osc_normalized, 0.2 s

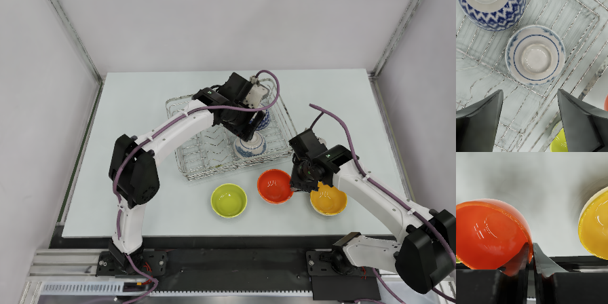R 200 -175 110, 35 10 -93, -19 -96 -18, 5. L 374 -24 158, 40 -40 -82, -69 -73 2, 65. Camera -176 -5 945, 51 3 -86, 1 -100 -3

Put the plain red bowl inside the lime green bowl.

[-0.062, 0.143, 0.073, -0.007, 0.002, -0.068, 1.00, -0.049, 0.174, 0.022, 0.003, 0.003, 0.002, -0.51]
